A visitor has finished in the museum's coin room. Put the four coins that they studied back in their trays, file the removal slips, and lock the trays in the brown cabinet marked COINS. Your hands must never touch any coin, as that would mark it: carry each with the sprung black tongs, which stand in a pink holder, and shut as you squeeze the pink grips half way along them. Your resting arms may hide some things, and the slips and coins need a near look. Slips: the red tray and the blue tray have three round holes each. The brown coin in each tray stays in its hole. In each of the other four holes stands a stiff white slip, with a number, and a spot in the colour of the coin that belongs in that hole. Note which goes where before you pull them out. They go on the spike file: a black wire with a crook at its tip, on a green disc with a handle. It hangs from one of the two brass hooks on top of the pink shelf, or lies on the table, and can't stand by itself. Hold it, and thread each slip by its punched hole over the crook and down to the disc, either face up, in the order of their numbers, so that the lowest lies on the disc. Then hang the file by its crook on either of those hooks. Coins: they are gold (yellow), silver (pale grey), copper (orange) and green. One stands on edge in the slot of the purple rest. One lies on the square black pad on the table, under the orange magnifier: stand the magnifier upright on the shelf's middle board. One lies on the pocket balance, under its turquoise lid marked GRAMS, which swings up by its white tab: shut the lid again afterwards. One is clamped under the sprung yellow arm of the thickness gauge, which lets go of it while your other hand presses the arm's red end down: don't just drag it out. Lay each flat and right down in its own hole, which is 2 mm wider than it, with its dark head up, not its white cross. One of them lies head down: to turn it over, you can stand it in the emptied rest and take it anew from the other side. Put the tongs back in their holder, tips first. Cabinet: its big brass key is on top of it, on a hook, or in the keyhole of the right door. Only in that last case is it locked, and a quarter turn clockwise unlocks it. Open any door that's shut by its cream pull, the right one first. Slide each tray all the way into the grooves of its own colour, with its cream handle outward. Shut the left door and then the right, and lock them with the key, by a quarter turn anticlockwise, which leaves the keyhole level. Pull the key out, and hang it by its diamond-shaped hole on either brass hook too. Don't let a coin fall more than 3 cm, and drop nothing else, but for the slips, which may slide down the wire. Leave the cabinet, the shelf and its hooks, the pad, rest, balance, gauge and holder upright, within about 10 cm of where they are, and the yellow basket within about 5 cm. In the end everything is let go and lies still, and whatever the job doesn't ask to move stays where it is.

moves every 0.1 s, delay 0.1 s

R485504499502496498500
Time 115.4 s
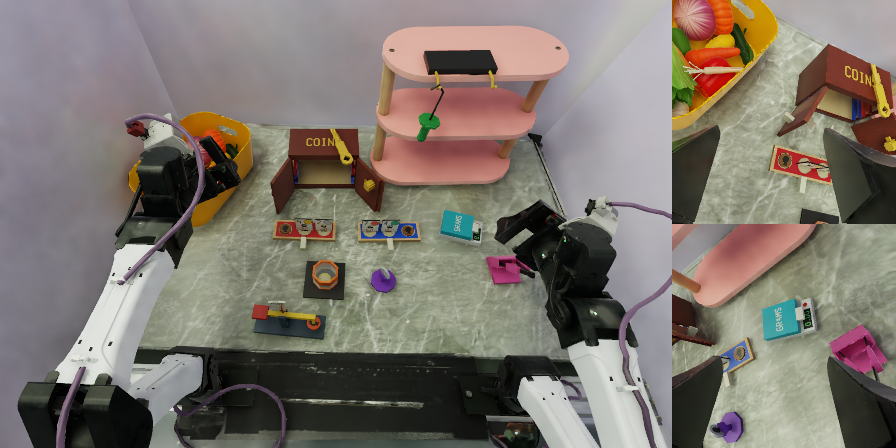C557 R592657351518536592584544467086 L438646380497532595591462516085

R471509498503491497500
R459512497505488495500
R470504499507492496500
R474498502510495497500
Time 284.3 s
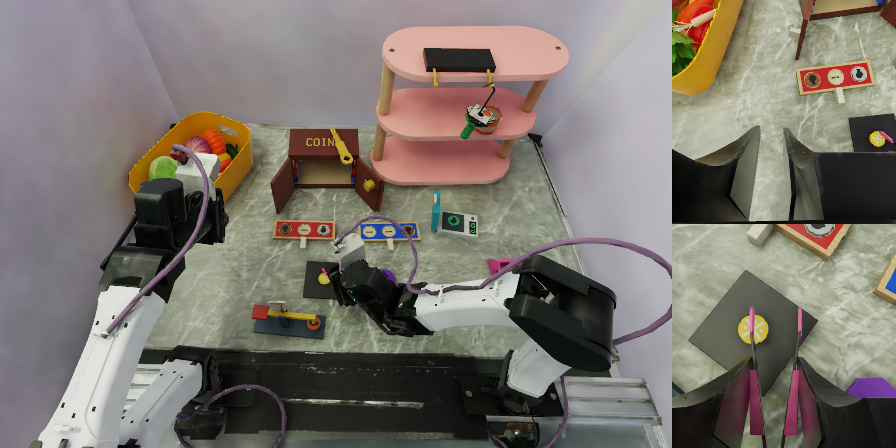C557 R504699344452551571582496557036 L444655358516550585599498483018

R491495487503486506500
R489496493503490507500
R490499496502492506500
R493505496502493504500
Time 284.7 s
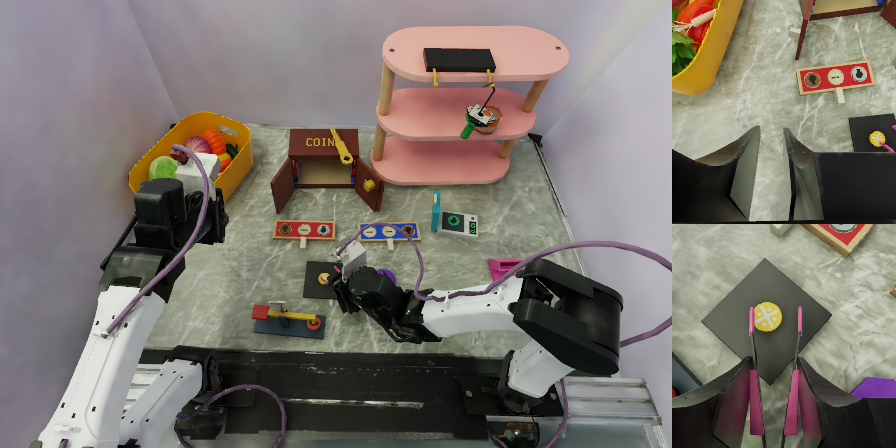C557 R502698342445548569578498563036 L444655358516550585599498483018

R495510496501494502500
R497512497501494502500
R497512497500495502500
R498508497500495502500
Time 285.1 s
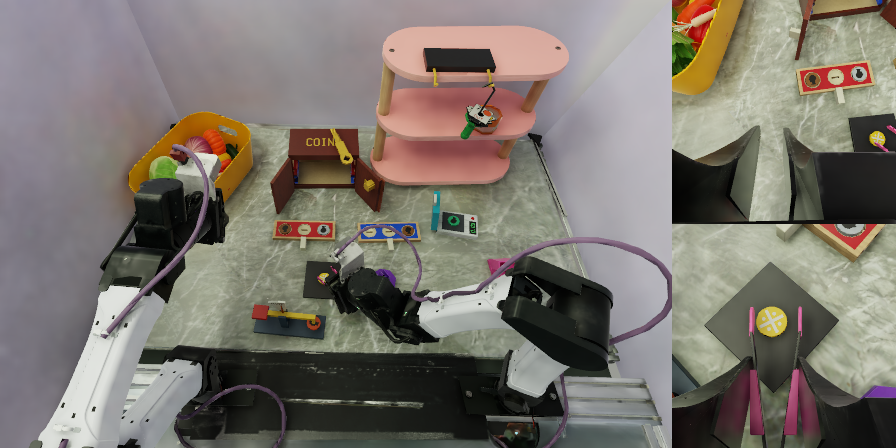C557 R501701343444547568577498564036 L444655358516550585599498483018

R498505497501495502500
R499502496501495502500
R499501496501495502500
R500503496500495502500
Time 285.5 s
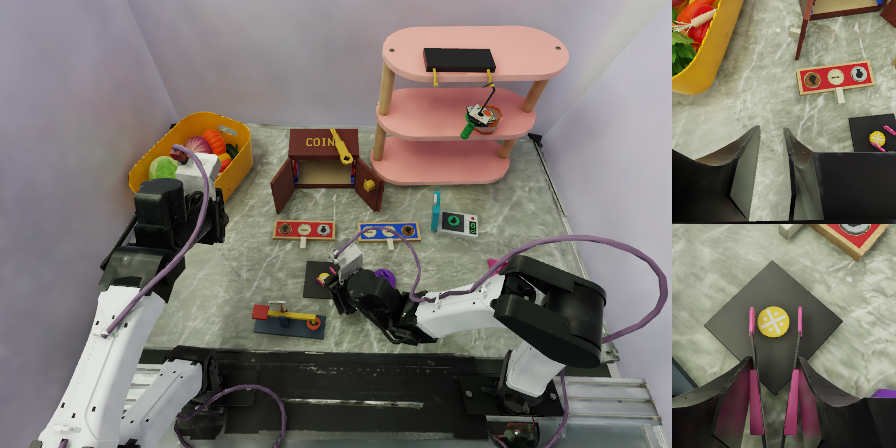C557 R500701343444547568577498564036 L444655358516550585599498483018

R500503496500496502500
R500502497500496501500
R499501498
hold
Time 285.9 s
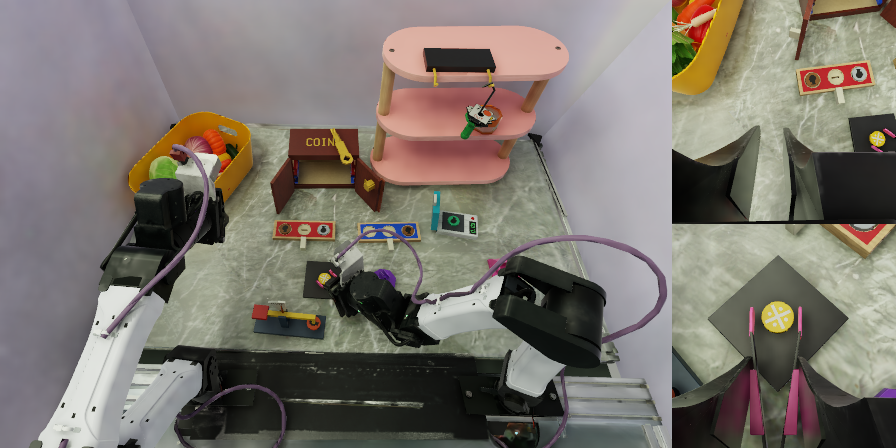C557 R500702341441547566574498567036 L444655358516550585599498483018

hold
hold
R502501501
R502501502
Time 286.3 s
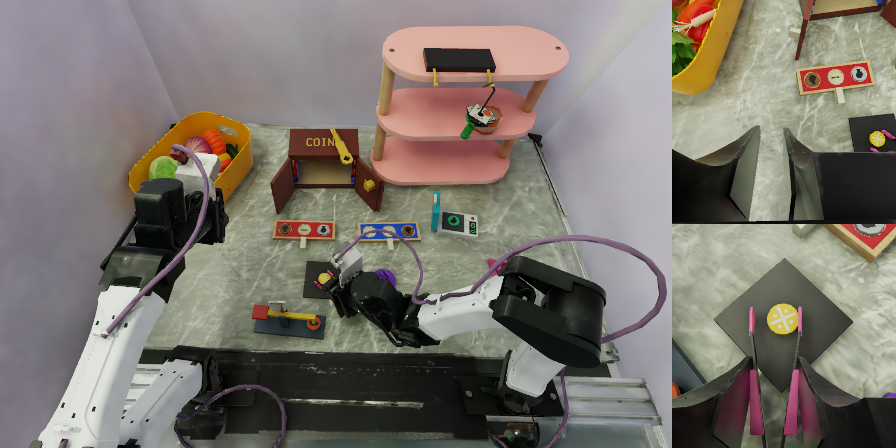C557 R500702341440546565573499568036 L444655358516550585599498483018

R502501501
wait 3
R502500501
R503499502500502500500
R503499503
R502499502
R502499502
R502499501
R502499501
R502499501
R502499501
R502499501
R501499501
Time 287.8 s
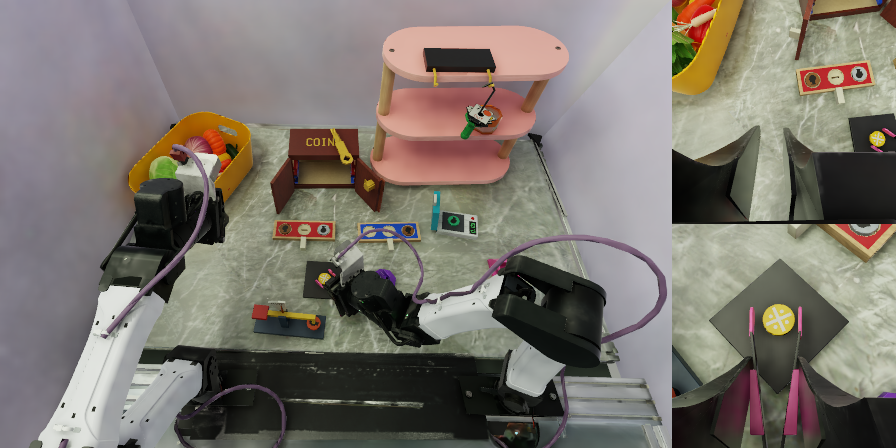C557 R500702342441546566574498567036 L444655358516550585599498483018

hold
hold
hold
hold
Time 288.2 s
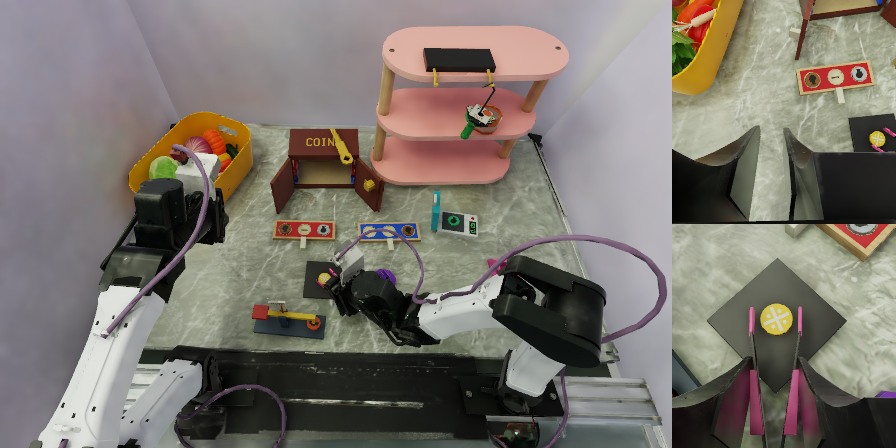C557 R501702342441546567574498567036 L444655358516550585599498483018

hold
R499498500
R499498500
R499497500
R499500500
R499502500
R499505500
R499507500
R499508500
R499509500
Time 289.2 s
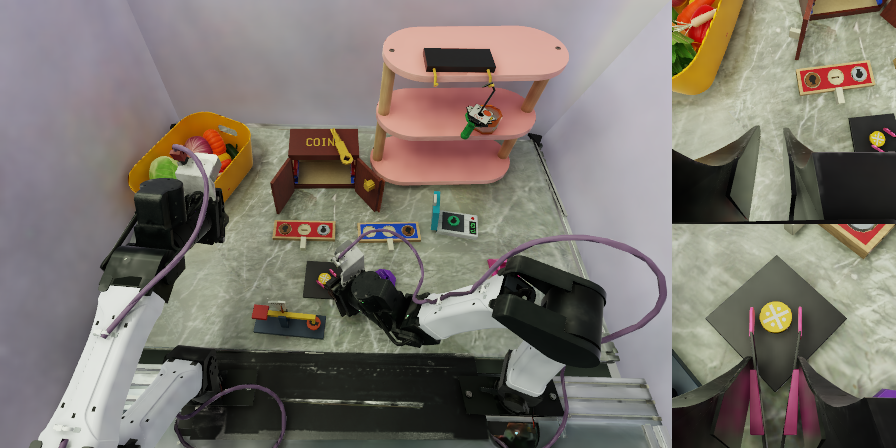C557 R501702342441546566574498567036 L444655358516550585599498483018

R499508501
R498507500
R498505501
R498505501
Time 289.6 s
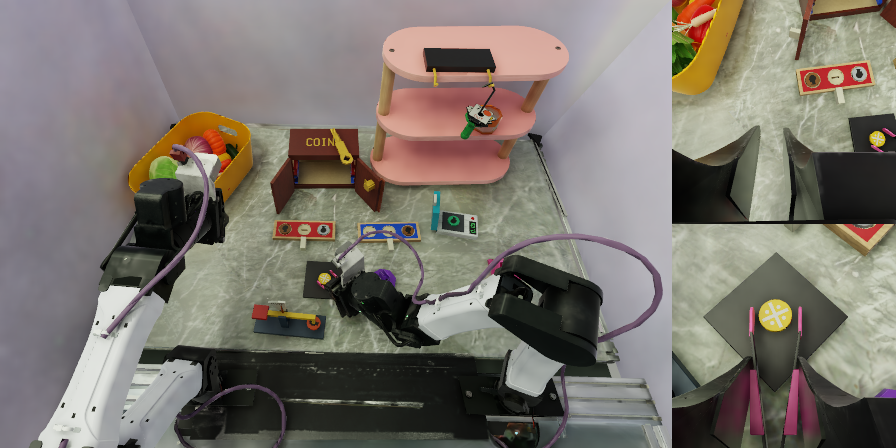C557 R501703342441546566574498567036 L444655358516550585599498483018

R498505501
R499505500
R499503500
hold
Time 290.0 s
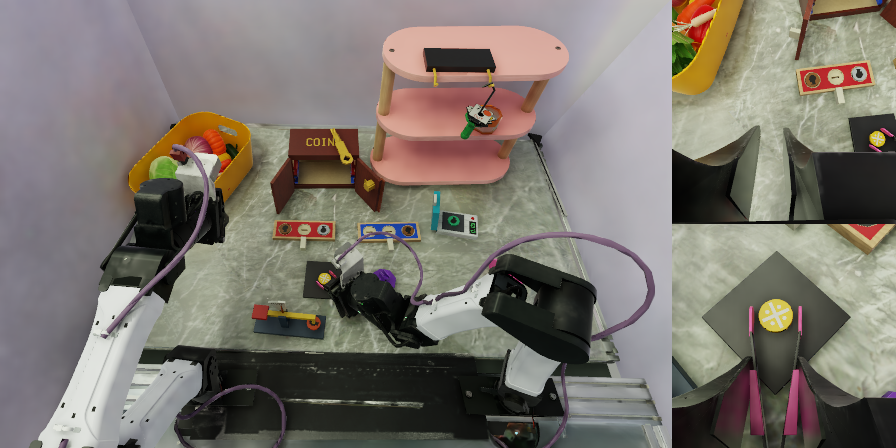C557 R501704342441546567574499567036 L444655358516550585599498483018

hold
hold
hold
R501500500500500500492
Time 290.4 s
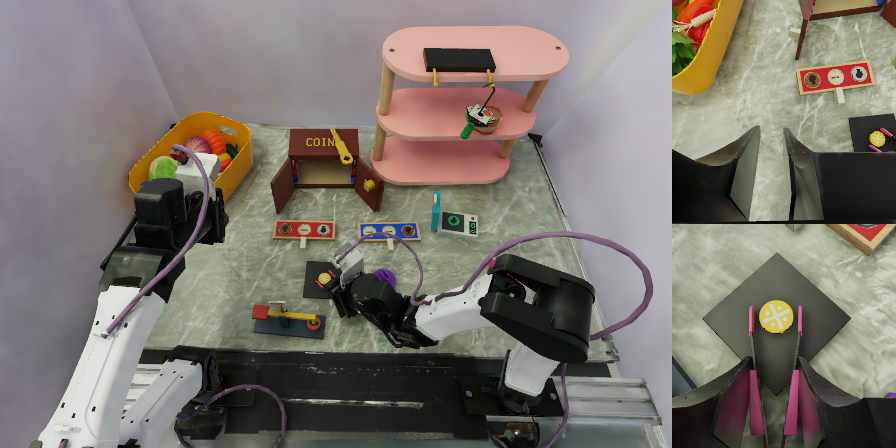C557 R500704342441546567574499567036 L444655358516550585599498483018

R501500499500500500492
R501500500500500500494
hold
hold
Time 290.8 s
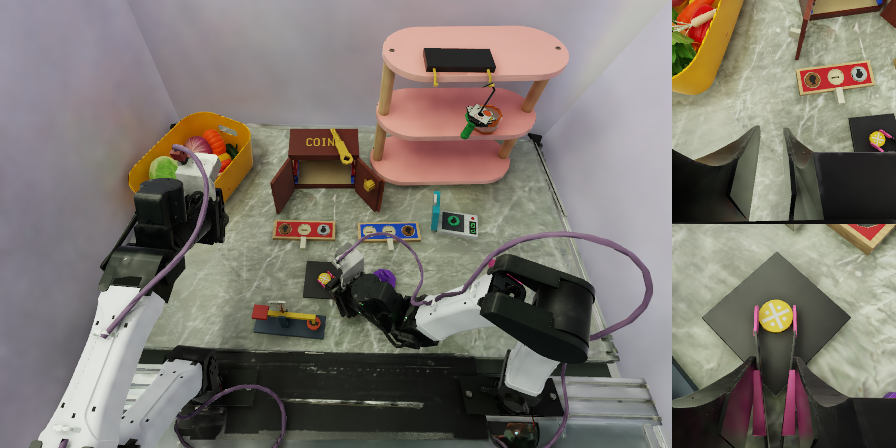C557 R501704342441546567574499567030 L444655358516550585599498483018

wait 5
R500493500
R500486500
R503470500500497495500
R505454500500493489500
R505448501501489484500
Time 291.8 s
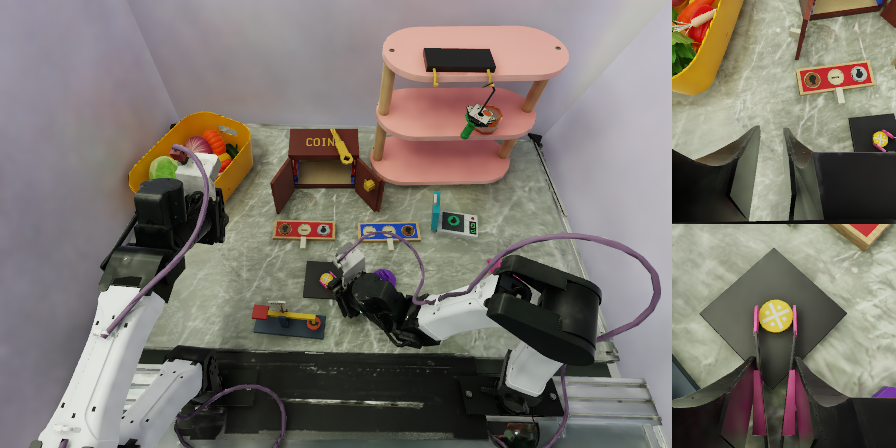C557 R503701342443549566574497567030 L444655358516550585599498483018

R504452501502485479500
R510472496500483473500
R517490492498482467500
R520494492498481466500
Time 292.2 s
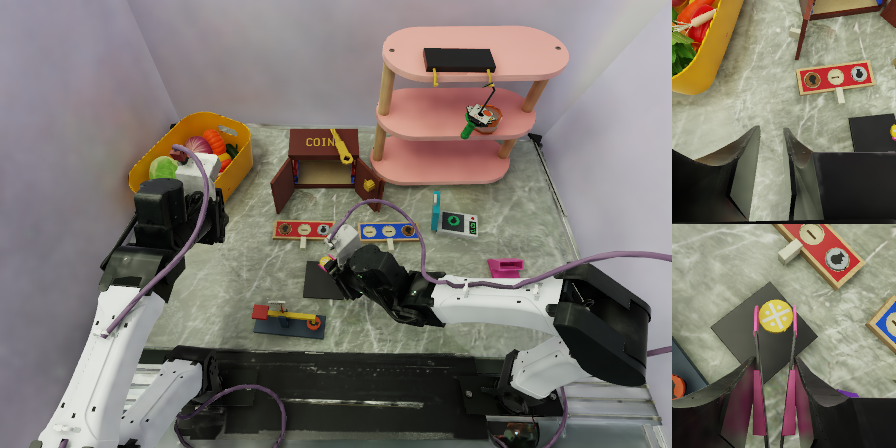C557 R503687344445556561565484574030 L444655358516550585599498483018

R520490493499481468500
R519488494499481469500
R519489494499481470500
R518491494499481469500
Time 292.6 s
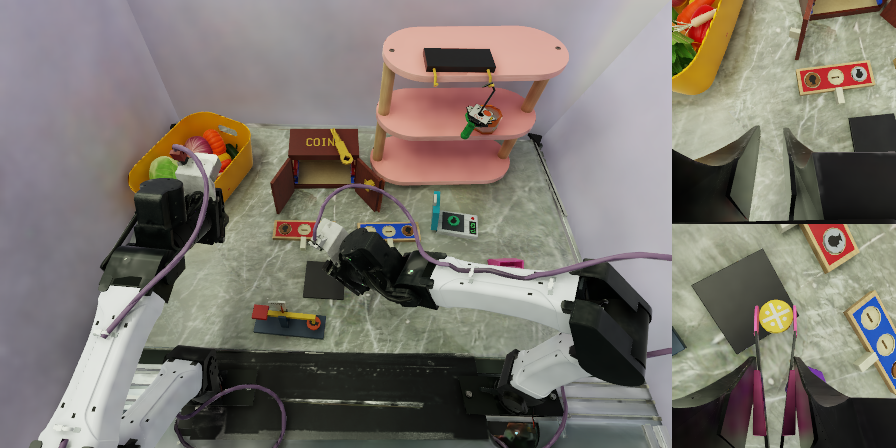C557 R506683344453570554548469582030 L444655358516550585599498483018

R519495494498481469500
R520496494498481468500
R521495494498481468500
R522493495499481469500
